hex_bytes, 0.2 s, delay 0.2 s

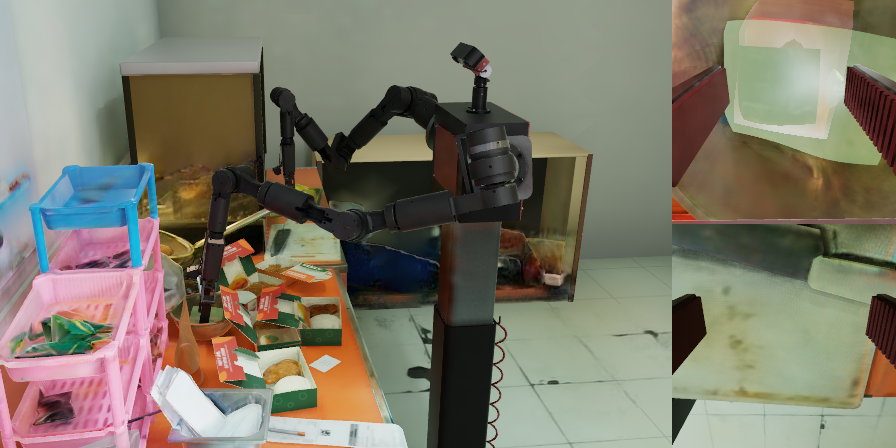R -160 731 2207, 1 100 0, -11 0 99, 86. L -336 805 1518, -19 98 -5, -21 1 98, 67. Camera 859, 0 34 94, 100 0 0

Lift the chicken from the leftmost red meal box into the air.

8008008008008008000008687FC62680080080034A
